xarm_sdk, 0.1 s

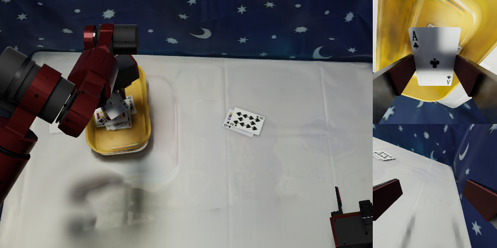R 319 -421 99, 94 1 -35, 12 -95 29, 92. L 541 186 92, 0 0 -100, -59 81 0, 55. Camera 37 -20 1186, 38 1 -93, 3 -100 0
right.set_servo_cartesian([319.5, -420.8, 99.2, 140.0, -63.1, 43.7])
right.set_gripper_position(847)
left.set_servo_cartesian([541.0, 186.0, 92.0, 179.8, 0.1, -144.1])
left.set_gripper_position(511)

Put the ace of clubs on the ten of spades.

right.set_servo_cartesian([319.2, -420.8, 98.9, 139.8, -63.0, 43.9])
left.set_servo_cartesian([539.0, 139.1, 98.2, 182.9, -0.9, -144.1])
left.set_gripper_position(478)
